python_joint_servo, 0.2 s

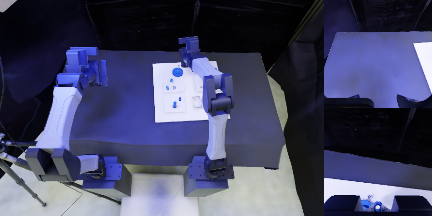R joints 9 126 97 -11 -1 0, 569 -158 69, 75 13 -64, 17 -99 0, 12. L joints 0 73 72 -41 0 1, 340 247 227, 74 0 -67, -2 -100 -2, 73. Camera -162 -27 917, 47 0 -88, -1 -100 0
right.servo_j([0.163, 2.198, 1.687, -0.188, -0.015, -0.006])
right.gripper.move(0.012)
left.servo_j([-0.007, 1.272, 1.260, -0.723, 0.000, 0.017])
left.gripper.move(0.073)

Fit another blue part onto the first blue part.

right.servo_j([0.195, 2.236, 1.737, -0.166, -0.002, -0.001])
right.gripper.move(0.000)
